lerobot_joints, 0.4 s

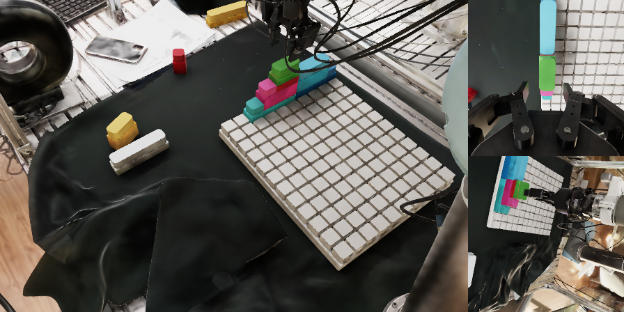R joints -22 -78 80 -92 -91 73, 568 -124 191, 0 0 -100, -100 7 0, 56. Camera 133 387 716, 45 -40 -80, -65 -76 2
{"j1.pos": -22.3, "j2.pos": -78.3, "j3.pos": 80.4, "j4.pos": -92.0, "j5.pos": -90.8, "j6.pos": 72.8, "grip.pos": 65}

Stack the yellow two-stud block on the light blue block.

{"j1.pos": -6.4, "j2.pos": -64.3, "j3.pos": 68.5, "j4.pos": -94.1, "j5.pos": -90.8, "j6.pos": 76.0, "grip.pos": 65}
